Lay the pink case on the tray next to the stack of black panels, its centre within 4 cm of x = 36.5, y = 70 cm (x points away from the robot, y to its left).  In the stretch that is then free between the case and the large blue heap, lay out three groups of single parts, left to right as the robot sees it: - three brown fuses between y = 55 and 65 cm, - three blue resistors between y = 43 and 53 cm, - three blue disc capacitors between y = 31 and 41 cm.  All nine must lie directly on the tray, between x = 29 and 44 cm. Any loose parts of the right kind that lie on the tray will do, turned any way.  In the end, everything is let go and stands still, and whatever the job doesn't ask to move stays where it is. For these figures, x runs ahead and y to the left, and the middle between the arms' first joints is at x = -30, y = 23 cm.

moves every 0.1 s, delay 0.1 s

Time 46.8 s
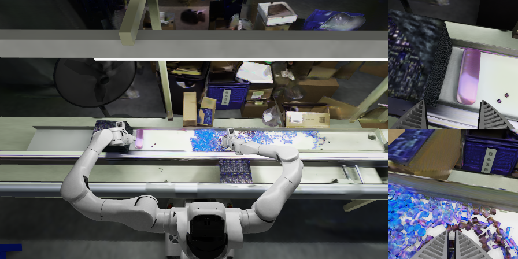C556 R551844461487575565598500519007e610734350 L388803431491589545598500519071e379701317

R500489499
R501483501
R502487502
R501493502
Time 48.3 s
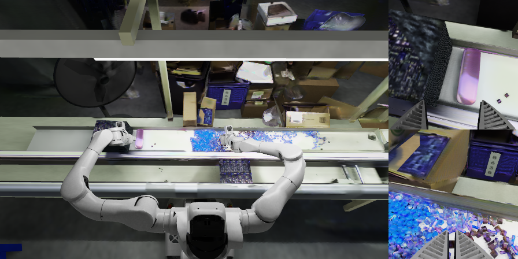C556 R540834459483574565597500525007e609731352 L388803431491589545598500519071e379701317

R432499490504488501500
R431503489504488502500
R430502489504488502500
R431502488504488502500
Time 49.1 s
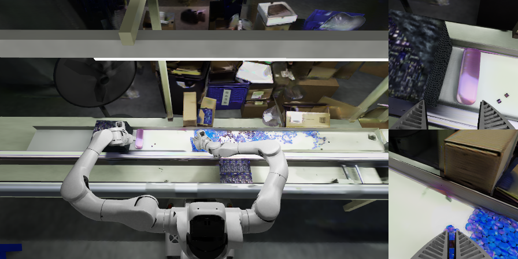C556 R487833453460566564584500554007e589737363 L388803431491589545598500519071e379701317

R430502487504487503500
R431502487503488503500
R429502487503488503500
R430503487503488503500
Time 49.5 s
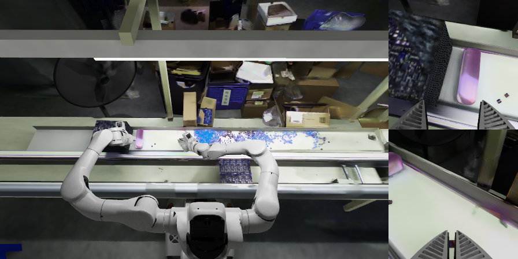C556 R460833450447561559574500567007e575742366 L388803431491589545598500519071e379701317

R431503486503488503500
R431505486502488503500
R431507485502488503500
R442514487502490503500
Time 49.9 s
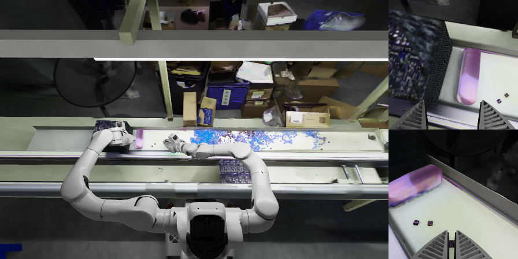C556 R434834447435556552563500578008e558750365 L388803431491589545598500519071e379701317

R452520487502492502500
R472522491501495501500
R486522492
R496514496500499500516
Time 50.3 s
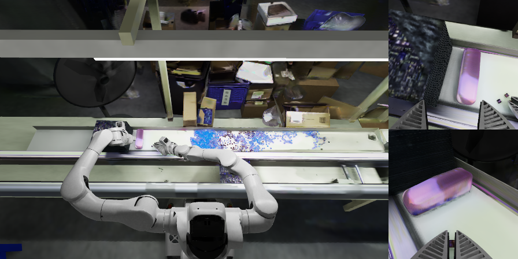C556 R422841445431554548557500582007e546757360 L388803431491589545598500519071e379701317

R497506496500499500516
R498501497500499500511
R498501497
R499501498
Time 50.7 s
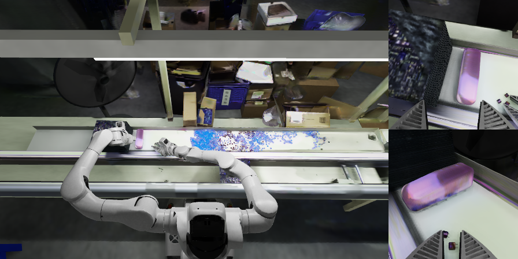C556 R421842444431554548557500582022e545759359 L388803431491589545598500519071e379701317

R499501498
R499501498
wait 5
R502488500
R504475501500501500500
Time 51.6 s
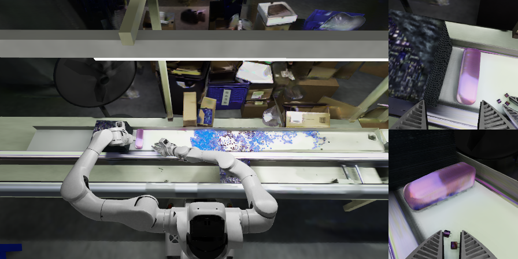C556 R421840442430554547556500583022e548756361 L388803431491589545598500519071e379701317

R525471507498506497500
R544473510496510495500
R562483512495514493500
R571491514494516492500
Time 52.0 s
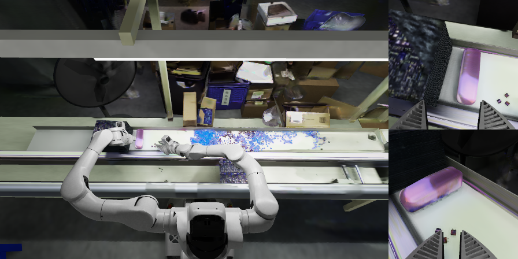C556 R439833445442562553568501573022e559746366 L388803431491589545598500519071e379701317

R574496512493516492500
R575496512492516492500
R574496512491517493500
R573496512492517494500
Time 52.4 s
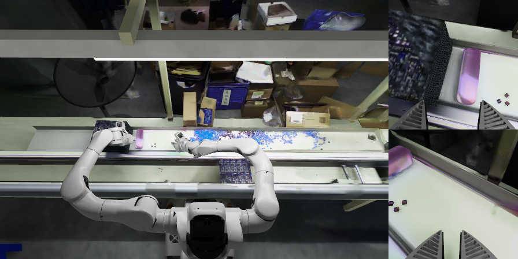C556 R468834448462574556583501555022e572737368 L388803431491589545598500519071e379701317

R574497511491516494500
R574497511490516494500
R574495512491517495500
R573496511491517496500
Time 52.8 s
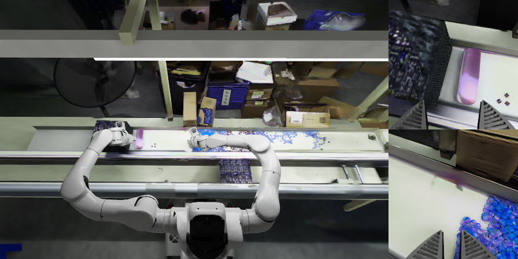C556 R498834450481583552594500535022e582732367 L388803431491589545598500519071e379701317

R573496510490516497500
R573495511490516497500
R574496511490517497500
R574497511490517498500
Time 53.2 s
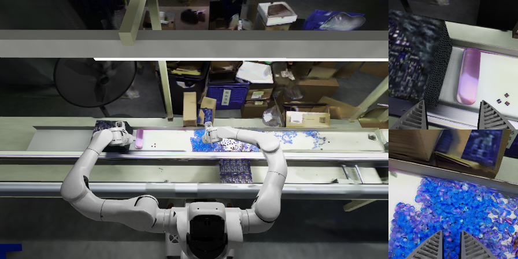C556 R526834453494591542599500513022e588729365 L388803431491589545598500519071e379701317

R569500510490516499500
R565503509491514499500
R548509508493510500500e496501501
R532515506495507500500e491506503
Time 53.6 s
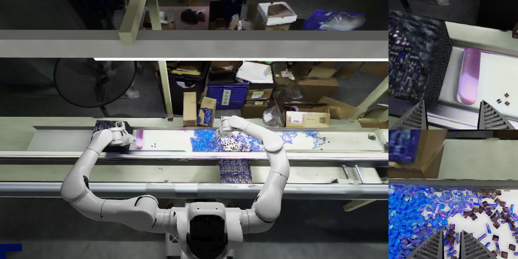C556 R548836456501595532600500496022e589729365 L388803431491589545598500519071e379701317

R512516505497503500500
R501518503
R498512499
R500505498
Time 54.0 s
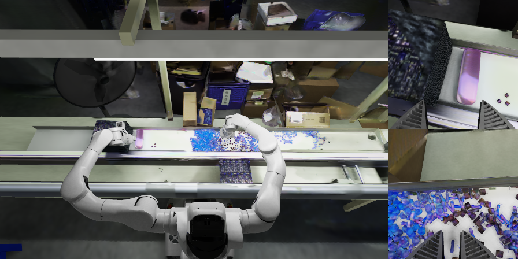C556 R551842458502595530600500493022e586732366 L388803431491589545598500519071e379701317

hold
hold
hold
hold
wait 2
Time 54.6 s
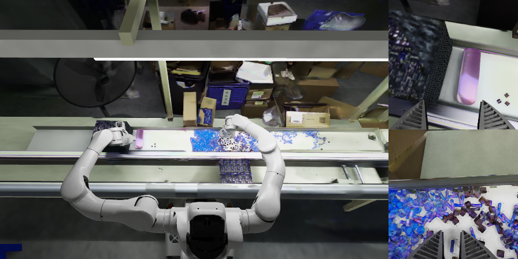C556 R551842458502595530600500493022e587731366 L388803431491589545598500519071e379701317

hold
R500489500
R500477500
R500474501502499500494
R501477501503498501494
R505485501505496501500
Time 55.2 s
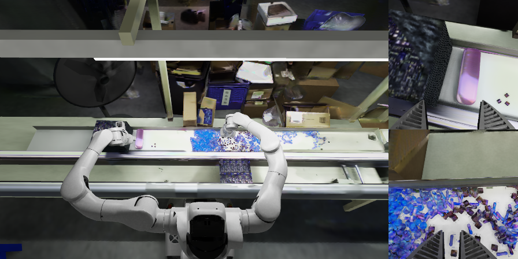C556 R551835457501595530600500496016e591728364 L388803431491589545598500519071e379701317

R508492502508494500500
R511496500510491501500
R512497498512489502500
R514496498511489502500
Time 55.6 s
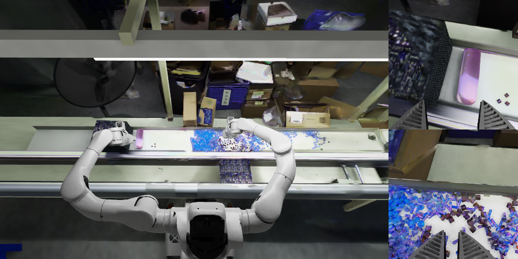C556 R556834456496590544599499512016e603726357 L388803431491589545598500519071e379701317

R511496497510490503500
R509497500509493503500
R507500500507495503500
R503507506504497502500
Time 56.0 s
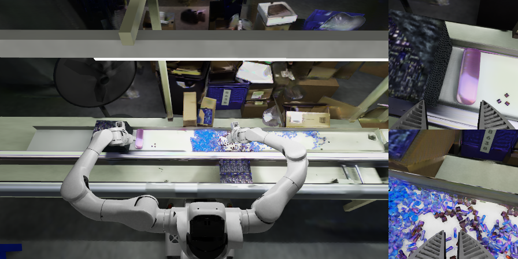C556 R559834456488584553597500523016e611727351 L388803431491589545598500519071e379701317

R501514509
R499517510
R497516508
R497508506
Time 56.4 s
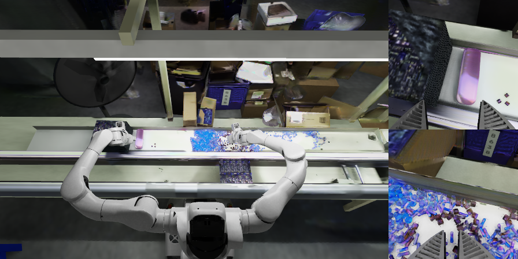C556 R559840458487584553597500523016e611729350 L388803431491589545598500519071e379701317

R498502503
R499498503
R499498503
R499498502
R499497502
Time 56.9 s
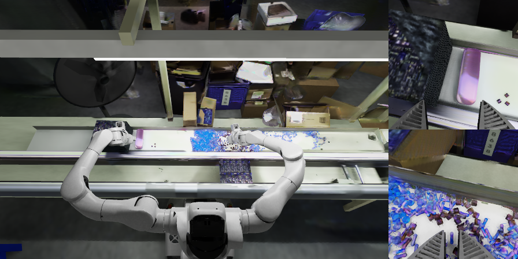C556 R559841459487584553597500523016e610730351 L388803431491589545598500519071e379701317

R499498502
R499498502
R500498501
hold
R499501503501499500493
R499503505501499500493
R499506504
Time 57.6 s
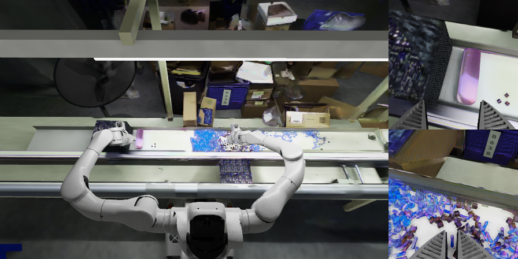C556 R559841460487583554597500524009e610730351 L388803431491589545598500519071e379701317

R499506502
R499505500
R499505500
R499505500
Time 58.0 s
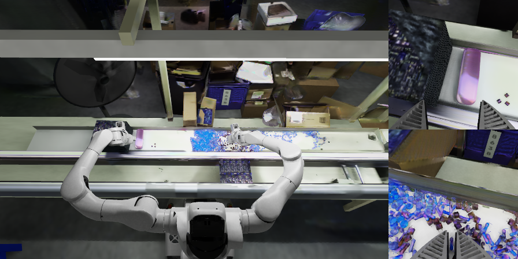C556 R559843461487583554597500524009e609731352 L388803431491589545598500519071e379701317

R499504500
R499503499
R500502499
hold
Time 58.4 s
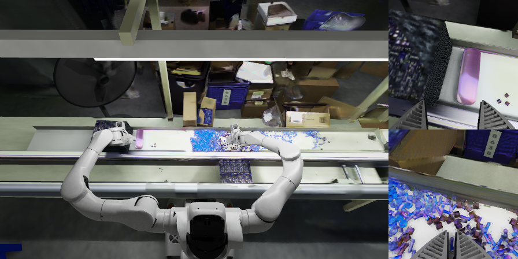C556 R558844460487583554597500524009e609732352 L388803431491589545598500519071e379701317

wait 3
R500503499
R500504499
R500503499
R500502499
R500502499
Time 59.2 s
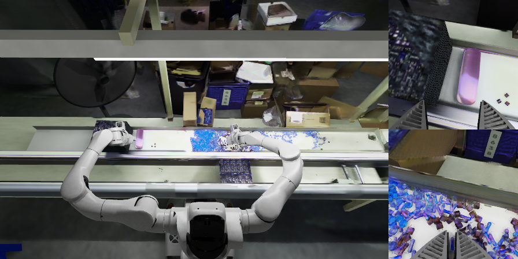C556 R558844461487583554597500524009e609732352 L388803431491589545598500519071e379701317

R500502499
R501502498
R501502498
hold
hold
R500501499500500500491
R500501499500500500491
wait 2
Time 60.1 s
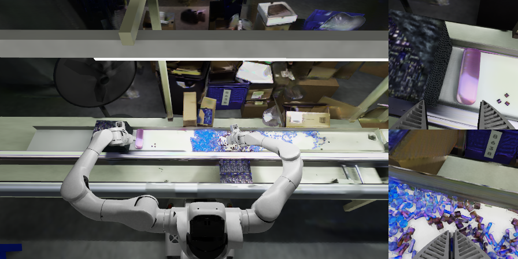C556 R558844461487583554597500524004e609732352 L388803431491589545598500519071e379701317

hold
R500498499
R500495499
R500488500
R502483501
R501488501
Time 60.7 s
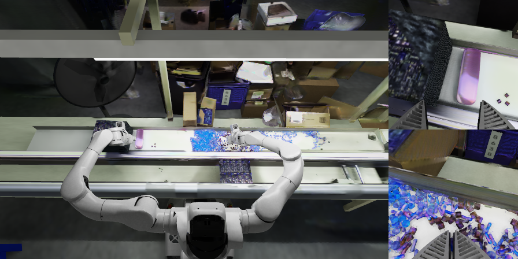C556 R558841460487583554597500524004e609731352 L388803431491589545598500519071e379701317

R501494501
R500497500
R500498500
hold
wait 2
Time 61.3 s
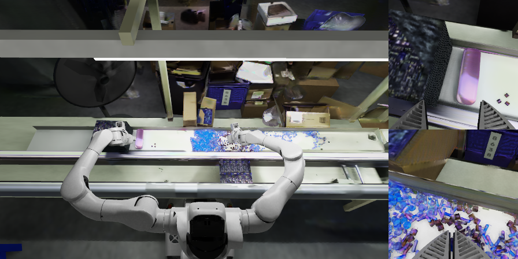C556 R558840460487583554597500524004e610730351 L388803431491589545598500519071e379701317

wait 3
R495491500
R490483499
R469483499501496500497
R453488498503494501497
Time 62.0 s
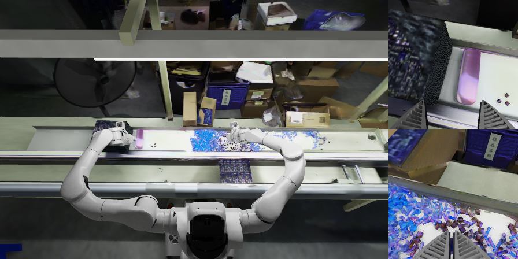C556 R554835460486583554597500525004e608728353 L388803431491589545598500519071e379701317

R440495497503492501497
R436500497503492501497
R433503495503492502497
R433504494503492502497
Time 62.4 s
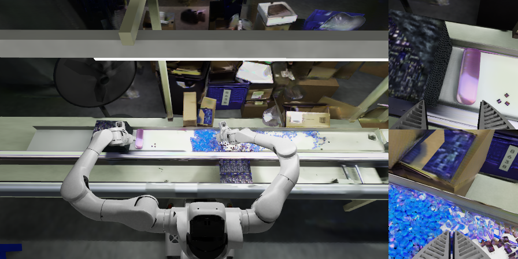C556 R527833460478580556593500536004e600729359 L388803431491589545598500519071e379701317

R434504494503492502497
R434503496503492501497
R435502497503492501497
R434502496503491502497
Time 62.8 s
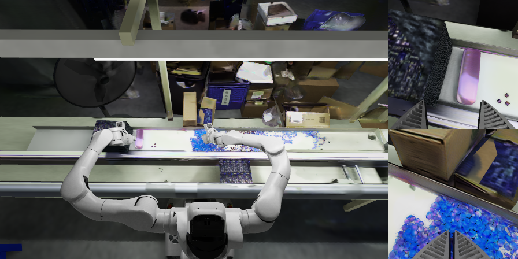C556 R505834459472578556590500544004e590732364 L388803431491589545598500519071e379701317

R434502496504491502497
R433502495504492502497
R432502494503492502497
R432503494503491502497
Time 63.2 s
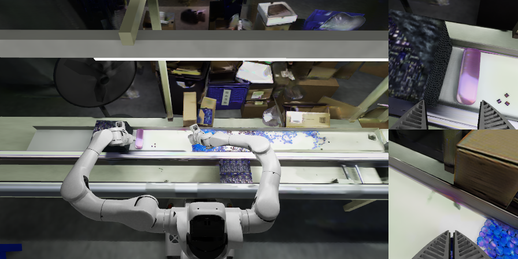C556 R479834458464574557584500554004e575737368 L388803431491589545598500519071e379701317

R433505495503491502497
R434507494502492502497
R445514493502493502497
R456521493502494501497
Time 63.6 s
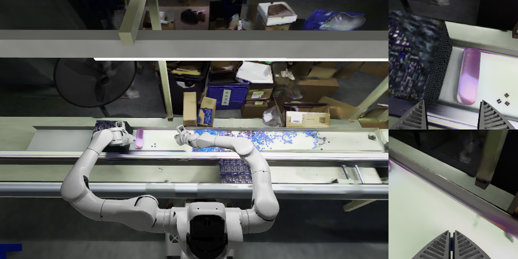C556 R454836458456571555578500563004e559744367 L388803431491589545598500519071e379701317

R476522495501497501497
R489520496
R497513498500499500516
R498506498500499500516
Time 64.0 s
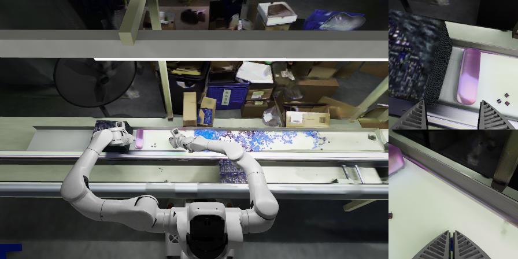C556 R449842457454570555577500564011e552748365 L388803431491589545598500519071e379701317

R499502499500499500513
R499502499
R500502499
R500503498
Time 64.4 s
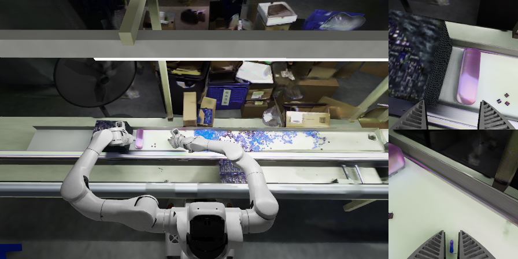C556 R449842458454570555577501564017e552749365 L388803431491589545598500519071e379701317

R500502499
hold
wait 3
R502488500
R504475500
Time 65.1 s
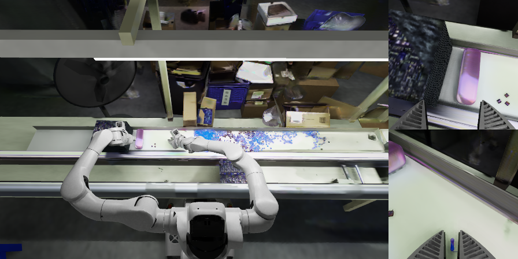C556 R449842456454570554576500565017e554747366 L388803431491589545598500519071e379701317

R525470501499505499507
R543472501499509499507
R562483500498511498505
R570490501497512499500
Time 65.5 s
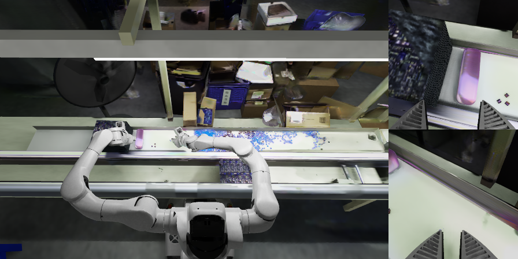C556 R467834454462573557583500556023e569739368 L388803431491589545598500519071e379701317

R574494500497513499500
R576496500497513498500
R575497499497513498500
R575496500497514499500
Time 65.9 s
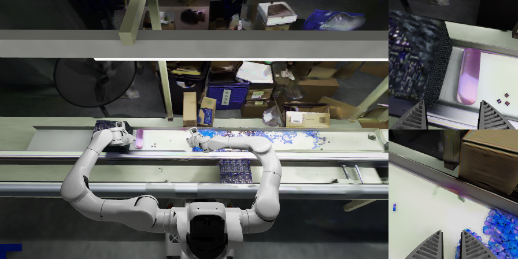C556 R492833453472576559590499543023e585735365 L388803431491589545598500519071e379701317

R575497499497514500500
R575497499497513499500
R576497498497513499500
R575496498497513499500
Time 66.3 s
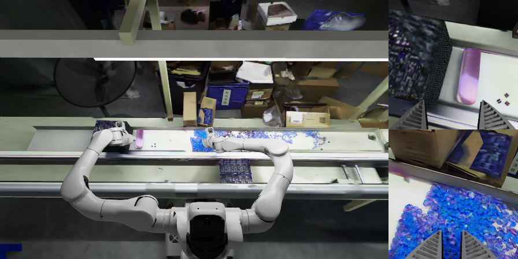C556 R525833451485579559597500525023e602731357 L388803431491589545598500519071e379701317

R576497498496514500500
R575498498496514500500
R568501498497512499500
R561504499497510499500
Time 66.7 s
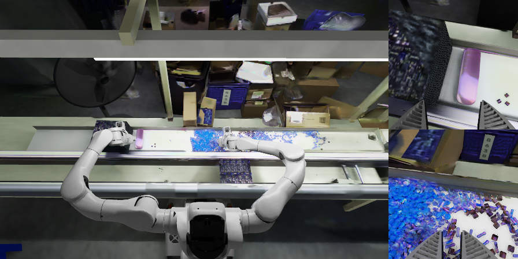C556 R553834449496582557600500508023e612730349 L388803431491589545598500519071e379701317

R542509503497507500500
R528514508498505501500
R512517508
R504519506
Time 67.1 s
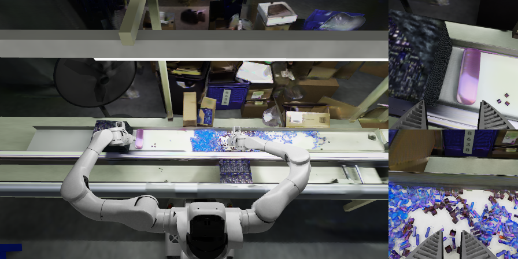C556 R563839452498583555600500503023e614731347 L388803431491589545598500519071e379701317

R500511503
R500503502
hold
hold
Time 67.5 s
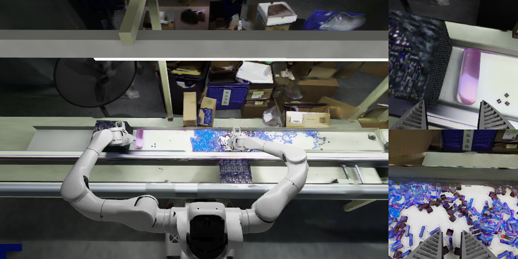C556 R563841452498584555600500503023e613732348 L388803431491589545598500519071e379701317

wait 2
R499502502501500500486
R498504503501500500486
R499505501500500500492
R500505501
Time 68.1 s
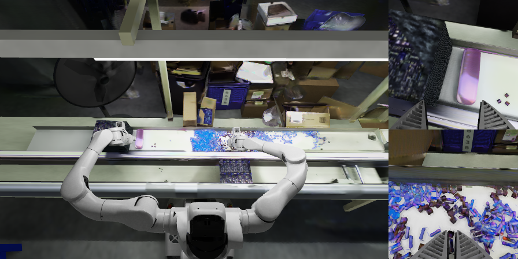C556 R562843453498583555600500503009e613733348 L388803431491589545598500519071e379701317

R500504500
R500503500
R500502500
hold
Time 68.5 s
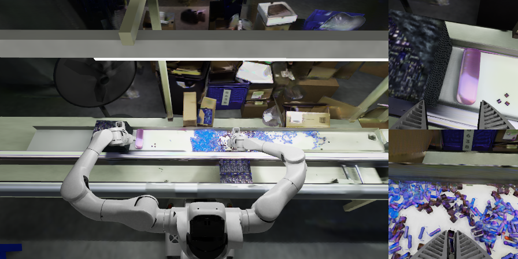C556 R562844453498583555600500503009e612733348 L388803431491589545598500519071e379701317

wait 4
R500501499
R500501498
R500502498
R500503499
R501502499
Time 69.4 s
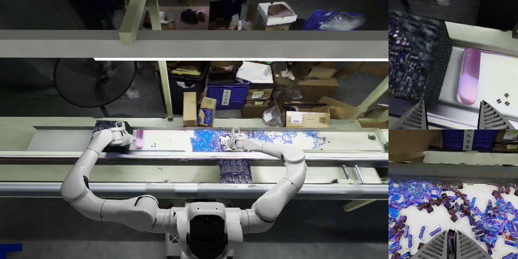C556 R562844453498583555600500503009e612734348 L388803431491589545598500519071e379701317

hold
hold
hold
R500501500
R500502500
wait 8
R501501499500501500491
R501501499500501500491
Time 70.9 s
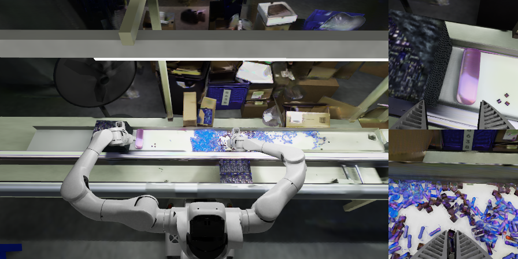C556 R562844453498583556600500502004e612734348 L388803431491589545598500519071e379701317

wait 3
R500498499
R500495499
R500489499
R500483499
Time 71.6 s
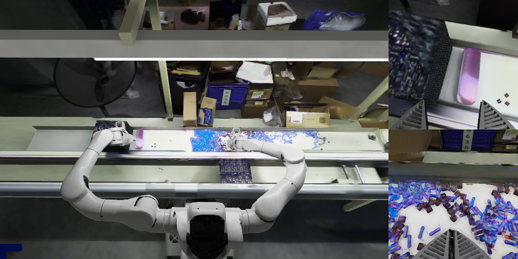C556 R562843453499583556600500502004e613733348 L388803431491589545598500519071e379701317

R500486500
R500493501
R499497501
R499497501
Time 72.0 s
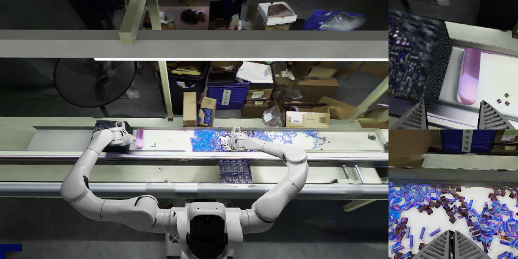C556 R562841452499583555600500502004e613732348 L388803431491589545598500519071e379701317

R499497501
R499497500
R500498501
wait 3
R495491500500499500496
R489482500500498500496
